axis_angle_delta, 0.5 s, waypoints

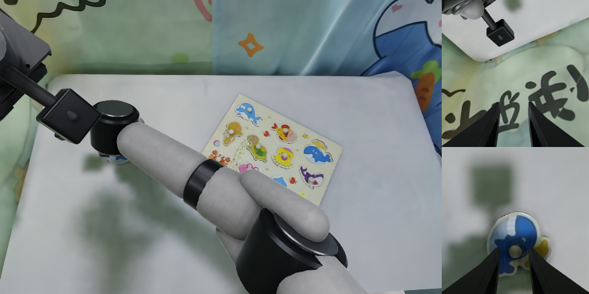R 487 140 27, -1 27 -96, 100 2 0, 28. L 446 185 314, 21 37 -91, -87 49 0, 27. Camera 251 -48 607, 37 -7 -93, -5 -100 6

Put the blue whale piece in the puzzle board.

right position: 0.0 0.0 -0.8; rotation: -0.04 -0.54 0.84 0.5; gripper: 2.8
left position: 0.0 0.0 0.0; rotation: 0.53 -0.59 0.61 0.2; gripper: 2.8
